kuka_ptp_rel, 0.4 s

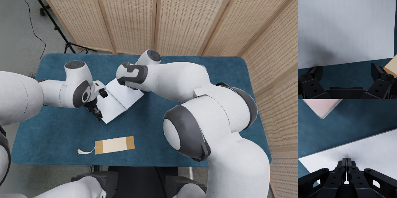R joints 16 43 13 -103 30 154 19, 585 114 27, 1 42 -91, -90 -39 -19, 1. L joints 28 9 -24 -146 7 136 -5, 370 270 66, -31 0 -95, -64 -74 21, 77. Camera 156 -15 858, 38 0 -92, 7 -100 2

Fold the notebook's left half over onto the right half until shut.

R: PTP_REL {A1 -0.29, A2 -0.22, A3 0.18, A4 -0.16, A5 0.28, A6 -0.12, A7 -0.36}
R: GRIP(0.0)
L: PTP_REL {A1 -0.57, A2 -4.88, A3 -0.39, A4 0.71, A5 -11.84, A6 -0.95, A7 9.01}
L: GRIP(85.0)
